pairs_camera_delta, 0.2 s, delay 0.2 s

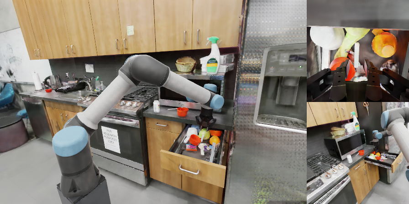R 346 179 1011, -2 94 34, 90 16 -40, 31. Camera 483, -6 -95 -31

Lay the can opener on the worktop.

position x=-1 y=+7 z=+3 rotation rx=+0.0 ry=-0.1 rz=+0.2 grip=-1
